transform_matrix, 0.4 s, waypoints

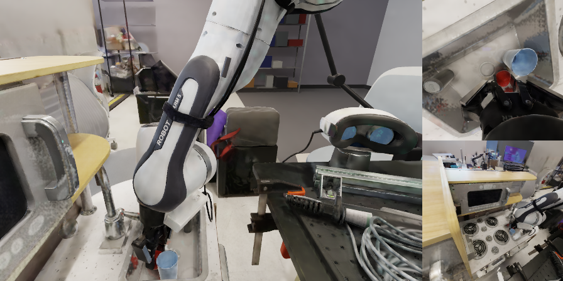R 608 -122 -45, 5 16 -99, 41 90 17, 40. Camera 478 283 447, -2 -92 -39, -100 2 0
matrix: -0.912 0.407 0.055 0.608 0.410 0.898 0.159 -0.122 0.015 0.168 -0.986 -0.045; gripper: 0.040

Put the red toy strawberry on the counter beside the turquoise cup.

matrix: -0.957 0.288 0.031 0.544 0.289 0.944 0.160 -0.183 0.017 0.162 -0.987 0.073; gripper: 0.001
